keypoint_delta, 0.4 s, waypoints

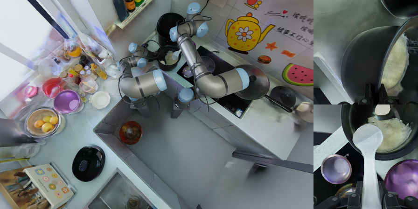R 210 902 744, 1 100 -1, -17 1 98, 26. L -28 1067 736, 61 77 22, 72 -64 26, 14. Camera 1207, -3 97 26, 100 3 0

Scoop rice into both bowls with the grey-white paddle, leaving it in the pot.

R426523531542497549539496494 L500500499489509497509491504
